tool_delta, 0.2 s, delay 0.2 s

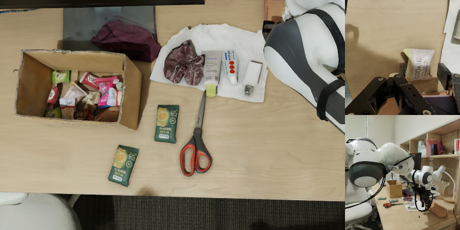R 147 824 298, -1 100 -2, -99 -1 15, 51. Camera 868, -15 97 17, 99 15 0

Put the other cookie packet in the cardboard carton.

R493502517500496501499
